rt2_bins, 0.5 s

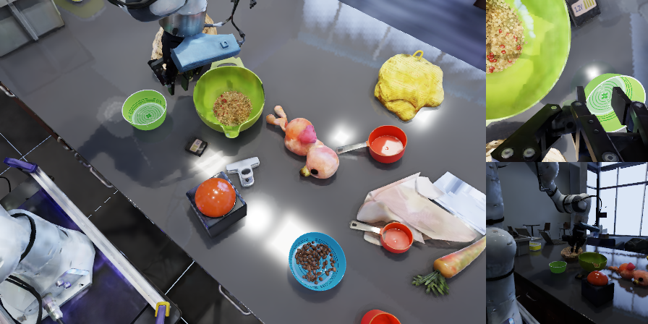R 453 10 143, -22 10 -97, -94 26 24, 34. Camera 172 -426 723, 34 29 -89, 63 -77 -1

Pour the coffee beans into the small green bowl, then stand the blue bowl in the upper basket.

0 124 70 126 134 127 132 155
